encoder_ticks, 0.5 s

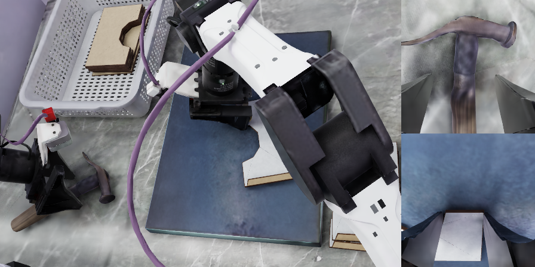R joints 38 139 124 -69 -16 -61, 367 8 41, -9 29 -95, 98 18 -4, 50. L joints 23 88 44 -49 36 74, 223 323 25, 21 -56 -80, -79 -58 20, 76. Camera -19 -189 717, 43 33 -84, 13 -95 -30
2479,3627,3453,1268,1861,1354,50,2310,3049,2548,1495,2461,2889,76

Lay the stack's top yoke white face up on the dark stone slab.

2480,3616,3439,1286,1874,1360,72,2308,3052,2544,1498,2457,2886,36
